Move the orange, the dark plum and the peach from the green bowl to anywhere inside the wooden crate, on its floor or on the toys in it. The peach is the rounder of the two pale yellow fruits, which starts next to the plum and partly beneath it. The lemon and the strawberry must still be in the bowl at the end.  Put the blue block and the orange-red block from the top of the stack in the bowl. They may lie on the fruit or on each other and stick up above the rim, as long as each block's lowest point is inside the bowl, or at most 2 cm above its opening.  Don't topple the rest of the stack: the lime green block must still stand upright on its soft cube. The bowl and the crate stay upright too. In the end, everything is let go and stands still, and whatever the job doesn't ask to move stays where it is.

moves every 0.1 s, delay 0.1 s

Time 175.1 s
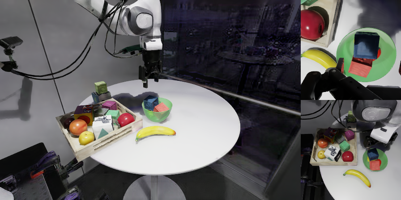C528 R498572417500600500558500581083e414472338

hold
hold
hold
hold
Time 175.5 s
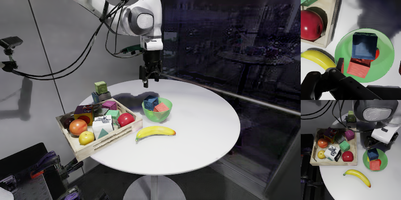C528 R499572418500600500558500582083e414472338

hold
hold
hold
hold
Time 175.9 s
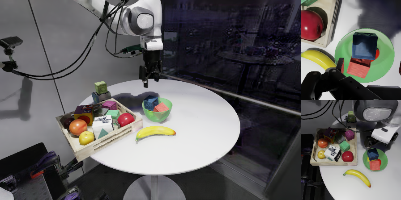C528 R499572418500600500558500582083e414472338

hold
hold
hold
hold
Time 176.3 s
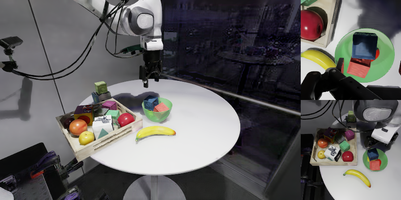C528 R499572418500600500558500582083e414472338

hold
hold
hold
hold
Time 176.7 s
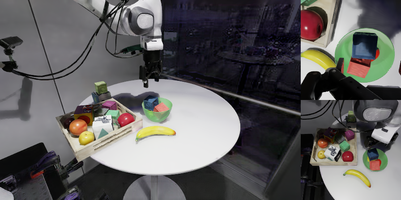C528 R499572418500600500558500582083e414472338

done
